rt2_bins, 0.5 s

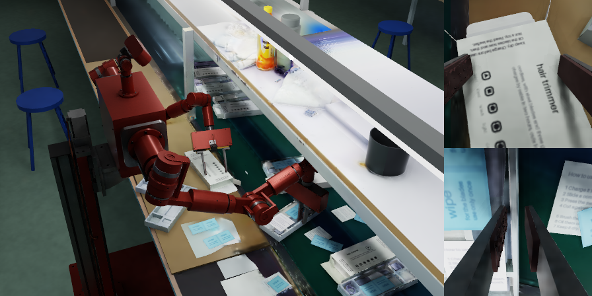R 522 -328 35, 0 0 -100, 33 -95 0, 16. L 326 46 53, -11 -63 -77, -99 17 0, 80. Camera -258 -1452 1267, 31 76 -56, 93 -38 0

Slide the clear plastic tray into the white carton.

0 128 128 126 128 128 128 215 128 128 128 128 128 128 39
